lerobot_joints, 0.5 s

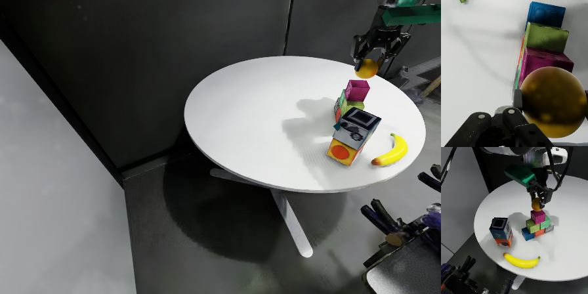R joints -5 25 -9 -115 5 140 14, 589 -148 216, 0 0 -100, 52 86 0, 57. Camera 217 516 524, 66 -24 -71, -42 -90 -8
{"j1.pos": -5.4, "j2.pos": 25.1, "j3.pos": -8.8, "j4.pos": -115.1, "j5.pos": 5.3, "j6.pos": 139.8, "j7.pos": 13.9, "grip.pos": 65}

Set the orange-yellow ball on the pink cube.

{"j1.pos": -5.2, "j2.pos": 25.3, "j3.pos": -8.9, "j4.pos": -114.8, "j5.pos": 4.7, "j6.pos": 139.8, "j7.pos": 14.9, "grip.pos": 20}
